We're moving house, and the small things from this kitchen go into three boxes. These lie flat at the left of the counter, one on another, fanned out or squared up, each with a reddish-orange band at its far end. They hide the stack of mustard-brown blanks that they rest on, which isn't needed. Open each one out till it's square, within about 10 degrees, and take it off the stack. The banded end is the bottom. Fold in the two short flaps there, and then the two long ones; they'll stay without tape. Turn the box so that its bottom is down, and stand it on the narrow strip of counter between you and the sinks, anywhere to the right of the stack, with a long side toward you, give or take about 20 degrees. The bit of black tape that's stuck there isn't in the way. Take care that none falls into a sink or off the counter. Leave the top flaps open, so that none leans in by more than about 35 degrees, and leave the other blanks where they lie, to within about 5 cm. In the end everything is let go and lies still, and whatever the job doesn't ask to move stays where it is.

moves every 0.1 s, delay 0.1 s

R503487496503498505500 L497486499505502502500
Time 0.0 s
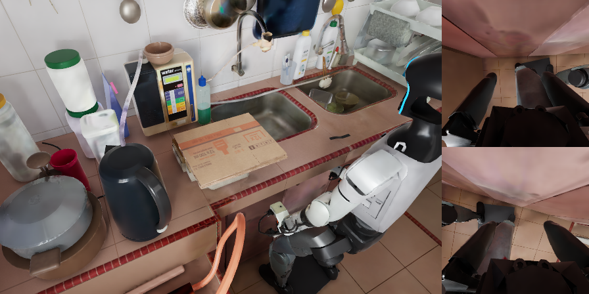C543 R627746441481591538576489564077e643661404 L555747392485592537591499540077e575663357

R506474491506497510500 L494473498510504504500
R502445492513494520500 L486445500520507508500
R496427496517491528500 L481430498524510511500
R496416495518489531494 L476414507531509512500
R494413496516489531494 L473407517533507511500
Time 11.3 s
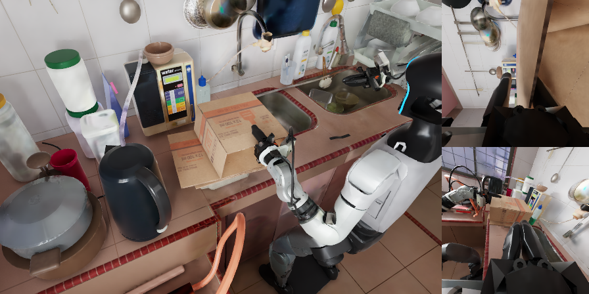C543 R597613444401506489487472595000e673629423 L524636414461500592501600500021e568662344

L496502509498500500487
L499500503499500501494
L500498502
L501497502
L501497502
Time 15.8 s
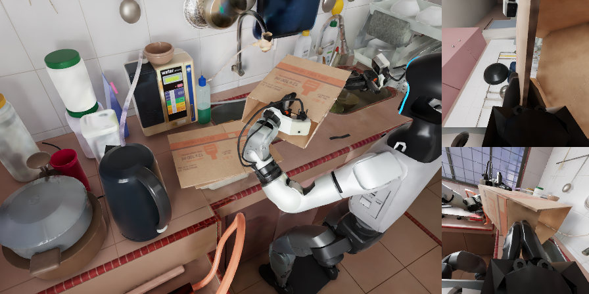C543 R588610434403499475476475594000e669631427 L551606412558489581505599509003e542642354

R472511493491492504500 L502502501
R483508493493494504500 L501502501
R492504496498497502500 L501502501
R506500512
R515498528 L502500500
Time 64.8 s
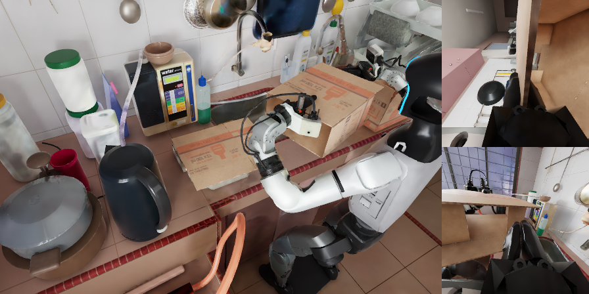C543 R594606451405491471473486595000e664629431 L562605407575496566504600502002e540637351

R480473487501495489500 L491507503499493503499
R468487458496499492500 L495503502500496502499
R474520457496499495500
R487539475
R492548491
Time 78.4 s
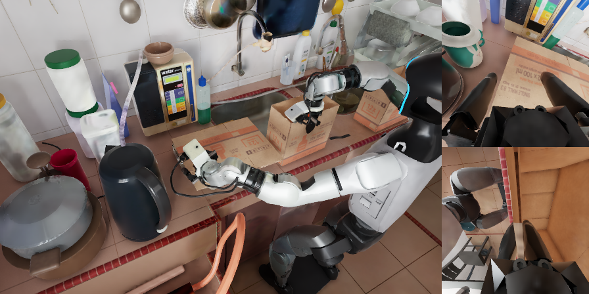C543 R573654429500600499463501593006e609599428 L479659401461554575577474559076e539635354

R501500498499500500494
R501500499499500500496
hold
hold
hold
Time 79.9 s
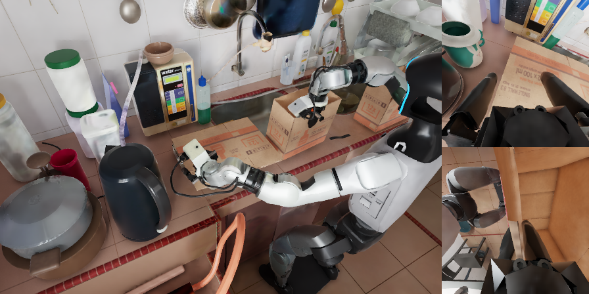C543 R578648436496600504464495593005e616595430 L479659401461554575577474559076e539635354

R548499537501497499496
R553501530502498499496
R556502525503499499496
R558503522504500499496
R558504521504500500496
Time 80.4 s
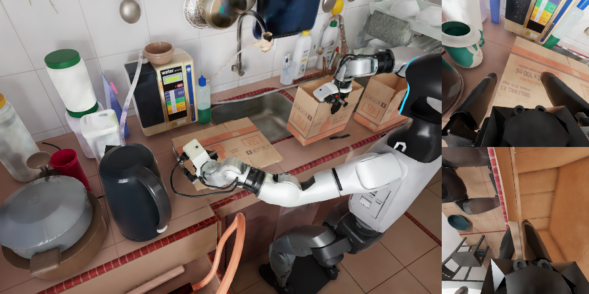C543 R602648449496600505467494594005e640593435 L479659401461554575577474559076e539635354

R557503521504499500496
R558503521504499500496
R535509515502498498496
R514516510500497497496
R498516505498496497496
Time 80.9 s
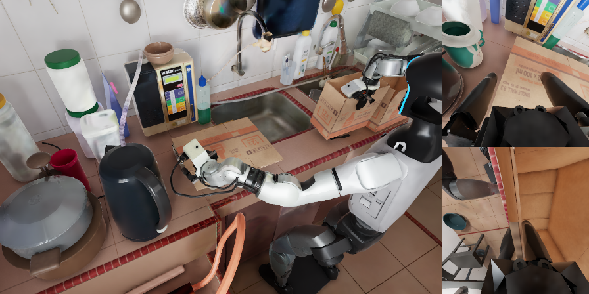C543 R622651456496600506468493595005e659595431 L479659401461554575577474559076e539635354

R498511506
R497505503
R498502501
R498500501
hold
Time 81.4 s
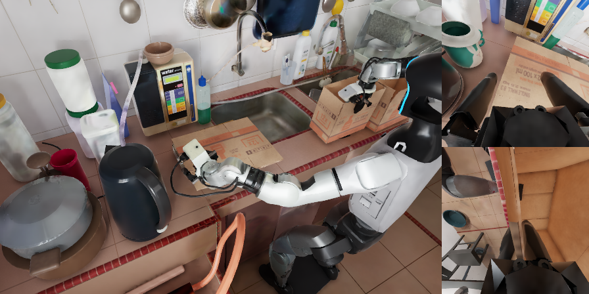C543 R622654457497600505468494594005e657596432 L479659401461554575577474559076e539635354

hold
hold
hold
hold
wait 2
R500500500501500500514
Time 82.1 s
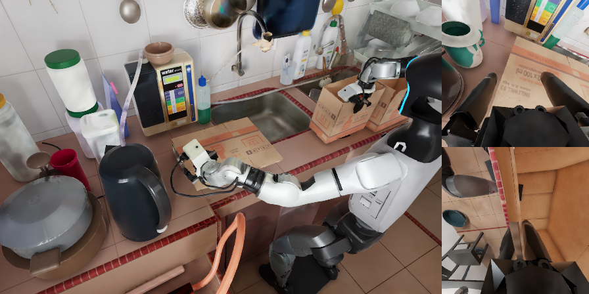C543 R622654457497600506467494594005e657596432 L479659401461554575577474559076e539635354

R500500500501500500505
R500500499502500501520
R500499499503500501514
R499499499504500502528
R499498499504500502520
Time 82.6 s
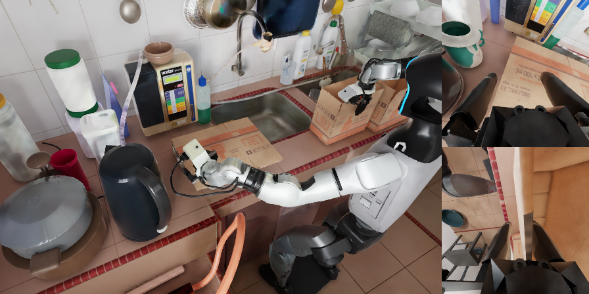C543 R622654457496600509467490594034e658596432 L479659401461554575577474559076e539635354

R499495499504500503527
R498493499505500503517
R497479500509500505513
R496466500513500506505
R492450501519500509500
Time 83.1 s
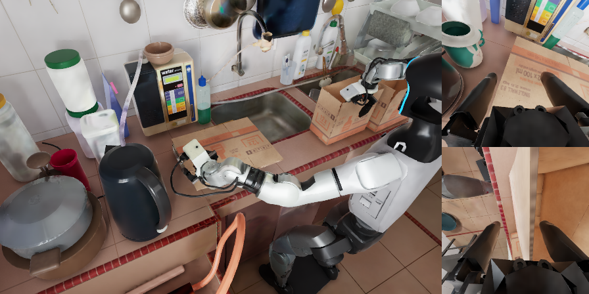C543 R621650457491598517467481592064e660595430 L479659401461554575577474559076e539635354

R489443500522500509500
R478446499519501511493
R469454498514502512493
R451474496502503515478
R437487495493503517482
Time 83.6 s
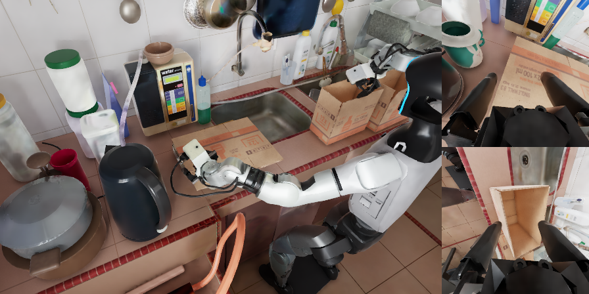C543 R611628457477588542472452584055e659591428 L479659401461554575577474559076e539635354

R429501493487503519474
R429505492485504521483
R433515490484507524479
R435520489484508525487
R441529486484510526488
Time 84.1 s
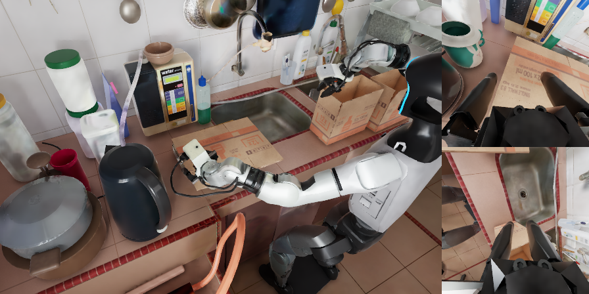C543 R580636453454585526490466594014e639598437 L479659401461554575577474559076e539635354

R443533484485511527494
R446537480486515526495
R448535479487518525500
R454535476488525520496
R458536476489530517500e470562479
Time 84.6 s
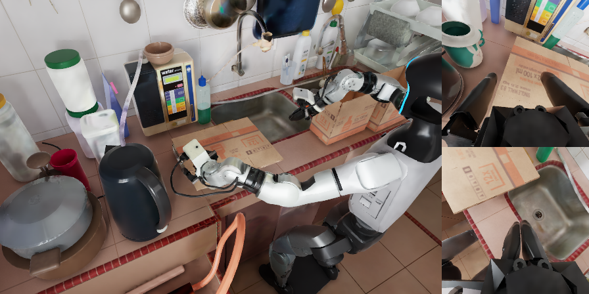C543 R558657444434572523520488597000e629621439 L479659401461554575577474559076e539635354

R469526481491526512500e474550477
R479515492495521509500
R490501504501513505500
R494498501501505503500
R498495502
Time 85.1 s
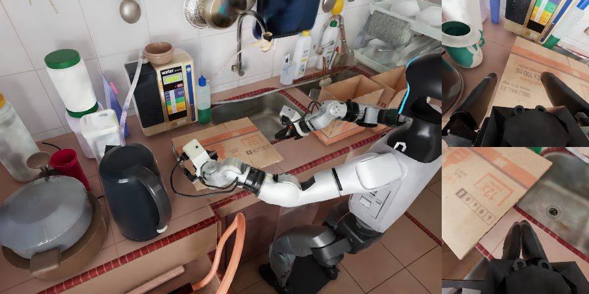C543 R549666438435568534546500589000e621636432 L479659401461554575577474559076e539635354

R498496499
R498495499
R498495499
R499496498
R499496499
R499497499
hold
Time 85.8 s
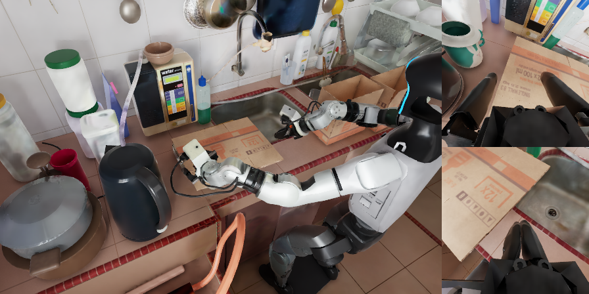C543 R548666438434567534546500589000e620636432 L479659401461554575577474559076e539635354

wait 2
R498504499 L499503500
R495507497 L499506501
R490515494 L498512502
R487522491499499500500 L498516504500501501500
R489518493 L499512504
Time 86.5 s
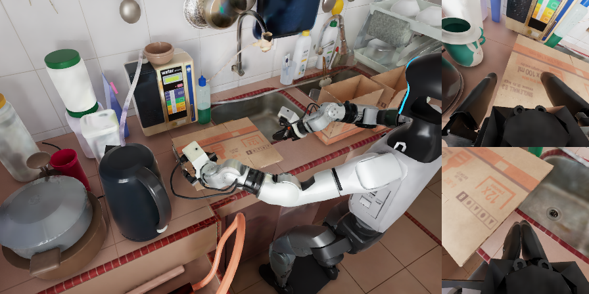C543 R545668436433566533545501589000e619637431 L478663401461554574577474559076e540636354

R492511495 L501506503
R496505497 L507500506
R497503498 L512499508
R498502498 L515497510
R498502498 L515494511503501499500
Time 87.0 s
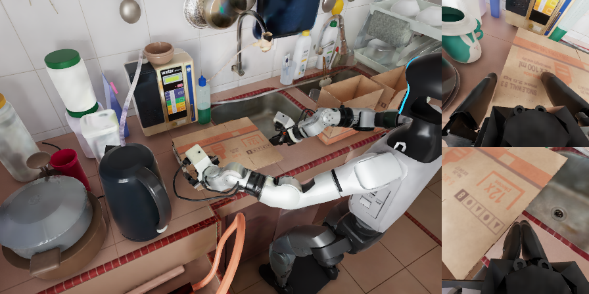C543 R544671436434567534546500589000e617638429 L480665401459555573577478560076e541639354

R498501496 L514495511503502499500
R497500495 L513497511504502498500
R497500493 L511500510503503497500
R496500492 L510500510503503497500
R496500492 L510501509503503496500
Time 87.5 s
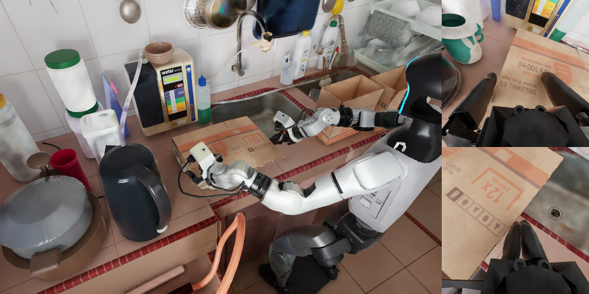C543 R544671438435567536548499588000e617638429 L482664401456554572576480562077e543642353

R497500492 L509501509503503497500
R497500492 L509502509504504496500
R497500492 L509502509504504496500
R497500492 L509503509503504496500
R497500492 L509502509503504496500
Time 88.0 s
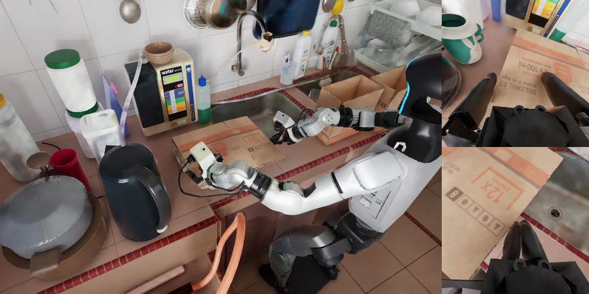C543 R544671438435567536548499588000e617638429 L482663402456554572576480562077e543642353

R497500493 L509502509503504496500
R497500493 L509502509503503497500
R497500492 L509501510503503497500
R497500493 L509501510503503497500
R497500492 L509501509503504496500
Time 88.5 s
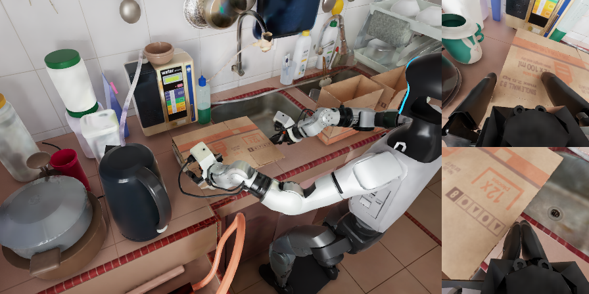C543 R544671438435567536548499588000e617638429 L482664401456554572576480562077e543642353

R497500492 L509501510503504496500
R497500493 L512498511504505496500
R497500493 L514494512505506496500
R497500492 L518485515506508495500
R497499492499497501500 L522480517507510495500
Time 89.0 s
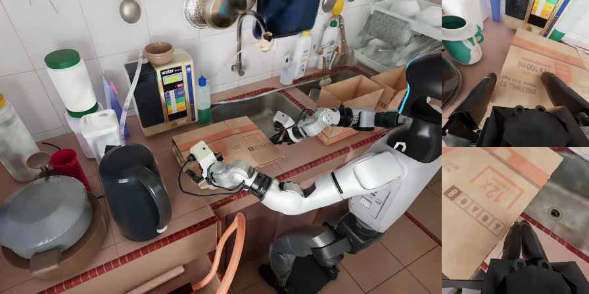C543 R544671438435567536548499588000e617638429 L482661402457554572577480561078e542641352

R498497491500494504500 L525475518507512495500
R498496489500490507500 L526469518507513496500
R495492486501483513500 L528467518507514497500
R493488485503479517500 L530467516506514498500
R489485485504476521500 L534470516505514498500
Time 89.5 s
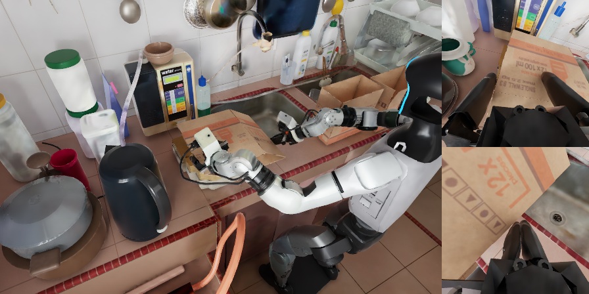C543 R544670437424559528535500594000e621639431 L488648405465549580584478550078e541639351

R486483484504476523500 L537472515504513498500
R485486487503482518500 L539480514504513499500
R487490493503490512500 L537484512504511501500
R492496501502497506500 L524491508503507501500
R497499503 L512494504502504500500
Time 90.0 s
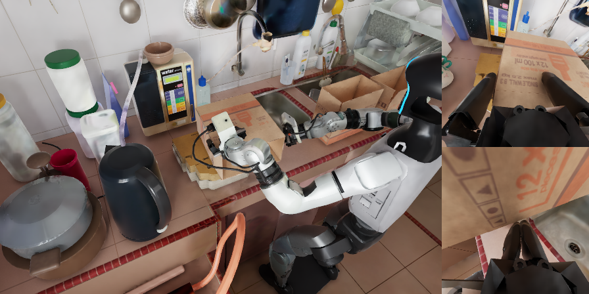C543 R539666430409540507509503600000e626640432 L502639411479545587591477534077e541639350

R508489506502499505500 L501483496508500510500
R517478507502497508500 L499470491515498521500
R524469507507495509500 L506466484516502532490
R524464505510493509500 L513468478512506537490
R524461503514492509500 L522475474507510539483
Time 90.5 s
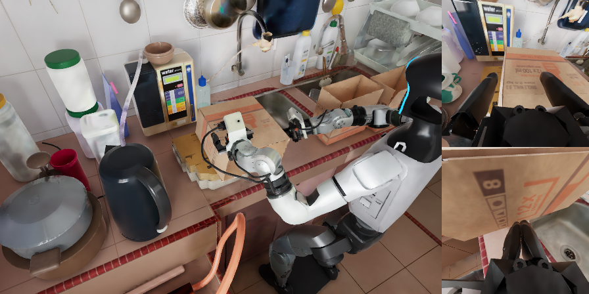C543 R545658431405531503502496600000e633637435 L505632406472527592596500529069e546645344

R524460503516492509500 L527477474505513539488
R525459503517492509500 L529480473504513539483
R526458505517492510500 L528482473503513540489
R531458507514493509500e535483500 L526489477502510540489
R535458510512495509500 L524495481500508540494
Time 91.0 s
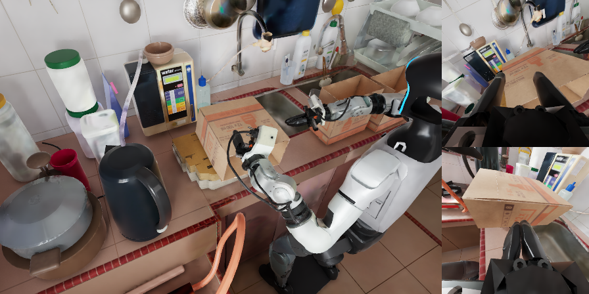C543 R557641432402520494488474596000e648628437 L518626395482509598585551511046e557651332

R543459514507497508500 L521505489498505540500
R548459516504498507500 L518511494497502540500
R553459518499498507500 L516518500496500539500
R555458518497498507500 L514523504496498538500
R555457520496499508500 L514525506496498538504
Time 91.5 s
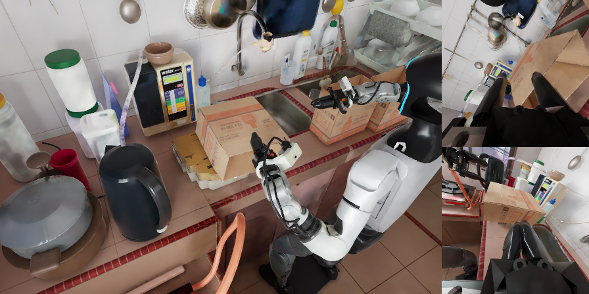C543 R579627437402515489484469594000e665615431 L527630394482501598543590507043e566657331

R555455522496500508500 L515527506495498537500
R543461519497500508500 L512523504495499529500
R532467517499501508500 L509519503496499521500
R517481512499502506500 L503511500498499511500
R509494512499504501500 L501506499499499504500
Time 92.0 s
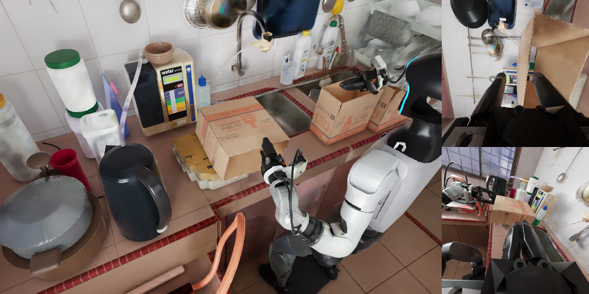C543 R596614441401506484483472594000e672600421 L533639396481499598503600502046e572661334

R504500510499504500500 L499503498
R503502510500504499500 L499502498
R503502510500504499500 L499502499
R503502510500505499500 L499502499
R502501507500504499500 L499502499
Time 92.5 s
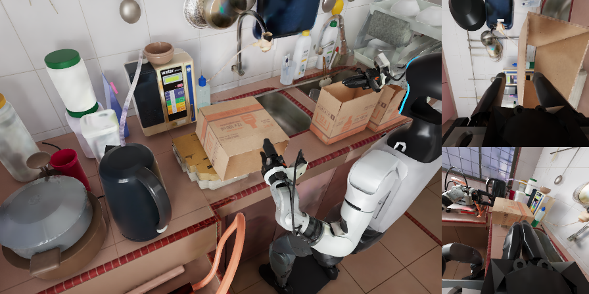C543 R596614443401506485484472595000e672598420 L533639396481499598502600501046e572661335

R501500504 L500501499
R500500502 L500501499
hold
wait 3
L497501506500497500500
L495502511499494501500
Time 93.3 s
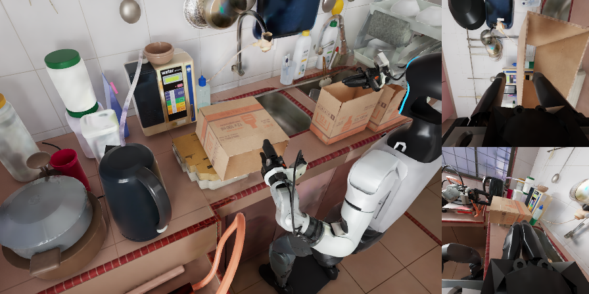C543 R597614444401506487486472595000e672598420 L532639396480499598503600502046e573662337

L489504524498489502500
L486506533496486503500
L484505535496488502486
L485503533496492503486
L488500531497496502478
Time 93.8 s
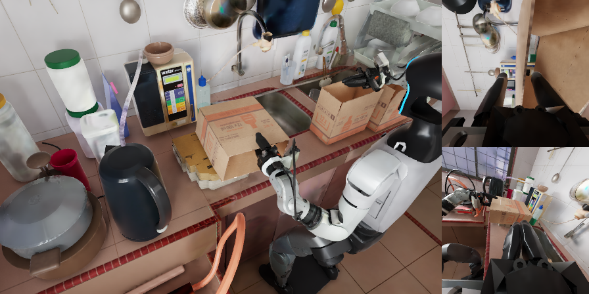C543 R597614444401506488486472595000e672598420 L526640408464500593500600501034e574664348

L489500531498499501486
L494500521499500500480
L498501511499501500487
L501500505499500500494
L502498504
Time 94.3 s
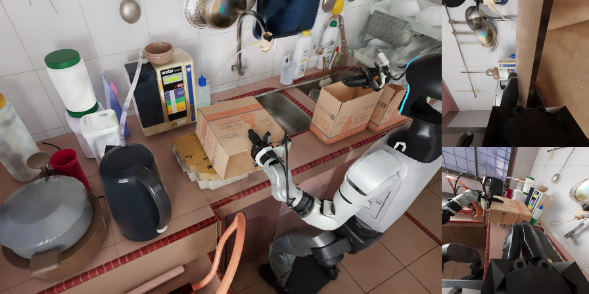C543 R597614444401506488486472595000e672598420 L523641414462501593501600499007e571664354

L502498504
L503497504
L502497503500501502494
L501498502500501501494
hold
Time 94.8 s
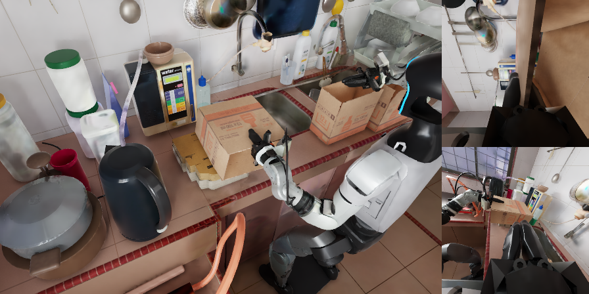C543 R597614444401506488486472595000e672598420 L523641415463501593501600499003e571664354

hold
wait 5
L502485498502502501498
L503470496504503501498
L514449498505509501498
L524437502506514501498
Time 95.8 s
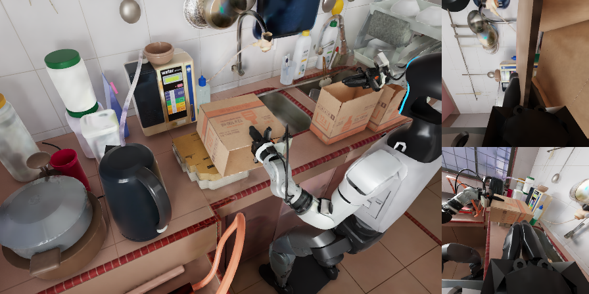C543 R597614444401506488486472595000e672598420 L525633415467500594499600500003e566662355

R500499497499499500500 L532440503505521501498
R500498493499498501500 L535450502504526499498
R500496486498495502500 L533464498504531498498
R500494480497493503500 L531473495504536497498
R499493477496493504500 L529481492504538497498
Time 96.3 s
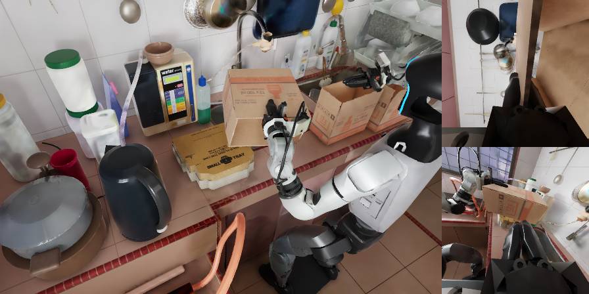C543 R596613440402505483482473595000e672596419 L538612415505495600499600505003e553653357

R499492476496493504500 L528481490505539498498
R499494481496494504500 L522484491505531498498
R500495486497495503500 L515487493504523498498
R500497493498497502500 L507493496502512498498e493491497
R500498496 L502495497502505499498e495494494
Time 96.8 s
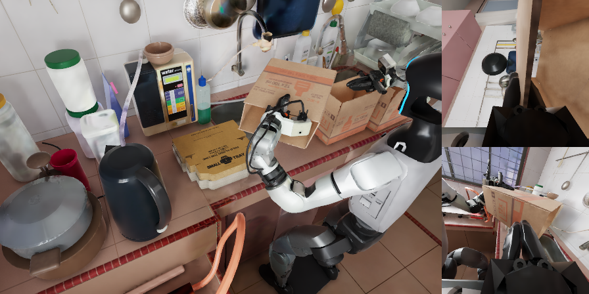C543 R596610433403501475476476594000e672595418 L547607413546492588504600508003e546646357

L499496498
L498496498
L497496498
L497496498
L497497498
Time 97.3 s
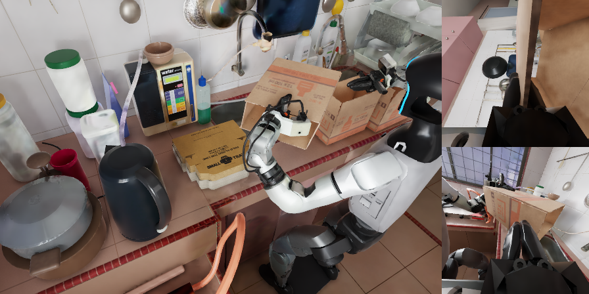C543 R596610433403500475476477594000e672594418 L547607412548491587504600508003e545645356

L498498499
L499499499
L499499500
hold
hold
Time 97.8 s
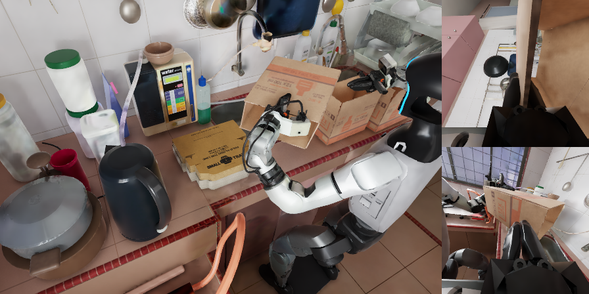C543 R596610433403500475476477594000e672595418 L547607412547490588505599509003e544645356

hold
hold
R493501503 L509499500499508500498
R485502505 L518499500499515500498
R474505505 L516501500499513500498
R467506504503501498500 L508502500499507499498e496494495
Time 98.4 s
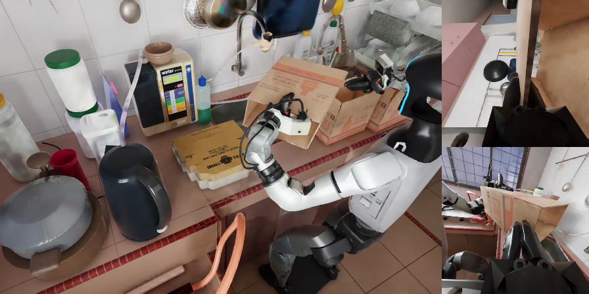C543 R592610433403497474475479594000e671602422 L550606412556490582506600508003e544644356

R468507499499498500500 L504501500e496495491
R473509495495494502500 L501501500
R484508496496496501500
R492507498
R507504513
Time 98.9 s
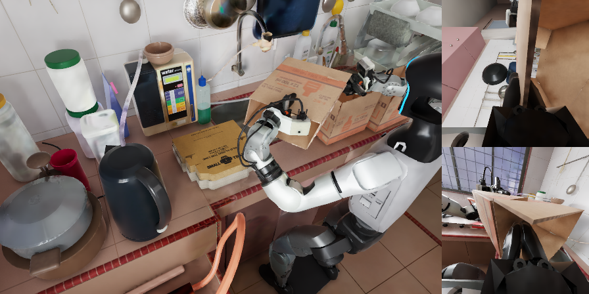C543 R582612433405491470472482594000e668616430 L550607412557491581506600507003e543642355

R516501528 L502499500
R529498536498502501500 L514498495499508501498
R537495533494504503500 L525497491498514503498
R542494526493505504500 L534496487497519504498e493488494
R542490523493505505500 L535495486496520503498e493486495
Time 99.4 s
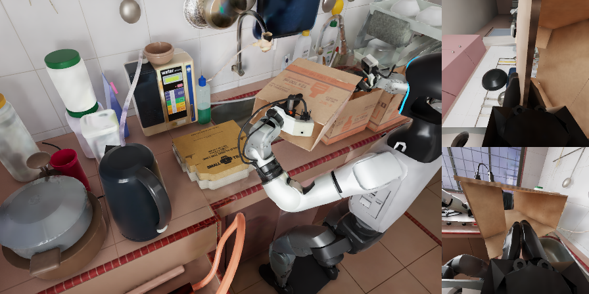C543 R594615444404492473474490596000e668616430 L557605410568492573505600506003e542641355

R512487535497503504500 L523497491497513502498
R482486548500501504500 L512497496499507500498
R462494558 L502499500
R462509564498503493500
R461511547497501493500
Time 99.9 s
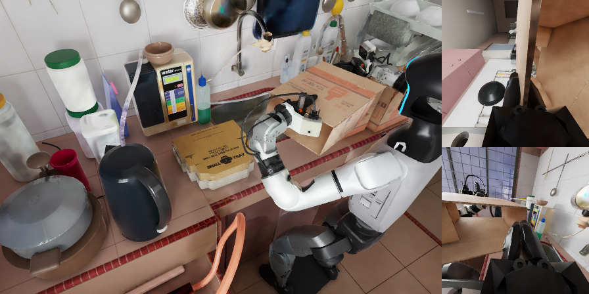C543 R589608460406482472474489596000e660620435 L563605407576495564505600503003e541638354

R459510529495498495500 Le497494495
R461508496497498495500 Le497494494
R461505474499500496500
R493500454502499498500
R517493445501497501500
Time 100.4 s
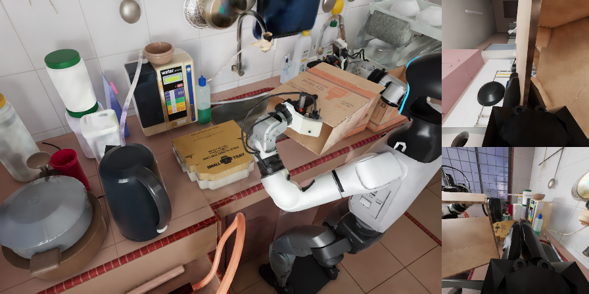C543 R572613463404487473474495596000e645622439 L563605407576496564504600502003e540637353

R526490449502498502500
R512488447502495504500e534504486
R498492456502496505500e515508492
R493495466503498504500
R492495478504499502500
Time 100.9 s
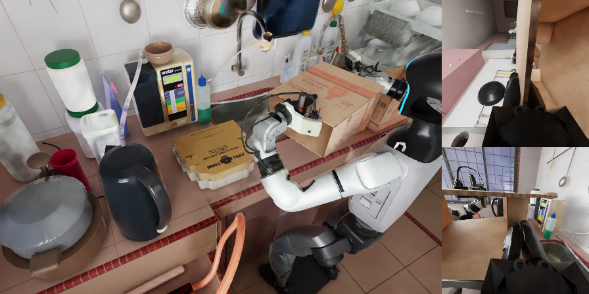C543 R578614445405487472472496596000e661624434 L563604407576495564504600503003e540637352

R495495488503499502500
R523496506503502501500
R549496518504503500500
R554493521504504501500
R541486517504503504500
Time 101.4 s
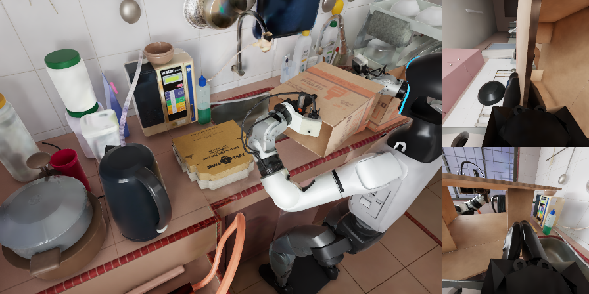C543 R590616448403490476476496597000e667622431 L563604407576495565504600503003e540637352

R521487508504501504500
R509489503503500502500
R502492500
R501495500
R501495500
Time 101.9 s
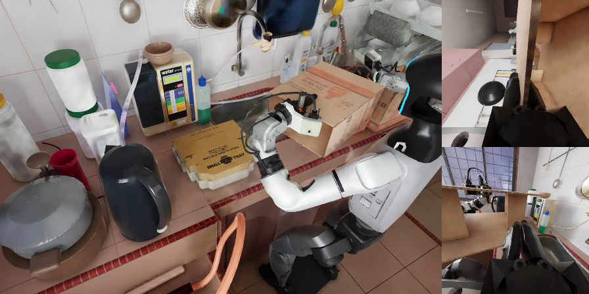C543 R595614450404488476477493597000e670619428 L563604407576495565504600503003e540637352

R501496500
R500497500
R500498500
hold
hold
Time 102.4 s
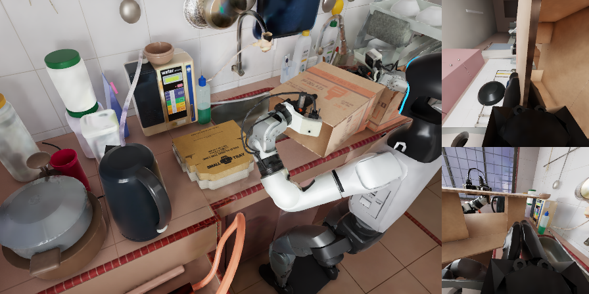C543 R595613450404488476477492597000e670619429 L563604407576495565504600503003e540637352

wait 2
R499494502501499499500 L498502500500499500498
R498488503502498497500 L496503501500497501498
R496475508505495493500 L492507502499494502498
R494468512506493488500 L487511504498491503498
R480473486503495490500 L490508503498493502498
